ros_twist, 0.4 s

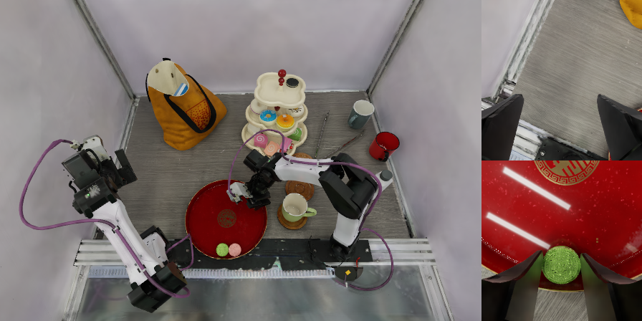R 171 -11 32, -29 48 -83, 88 48 -3, 42. L 178 418 248, 69 33 -65, 43 -90 -1, 86. Camera -185 -6 963, 50 4 -86, 1 -100 -4

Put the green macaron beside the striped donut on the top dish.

right_twist: {linear: {x: 0.055, y: -0.050, z: 0.134}, angular: {x: 0.10, y: 0.08, z: -0.31}}
right_gripper: {position: 0.036}
left_twist: {linear: {x: 0.000, y: 0.000, z: 0.000}, angular: {x: 0.00, y: 0.00, z: 0.00}}
left_gripper: {position: 0.086}
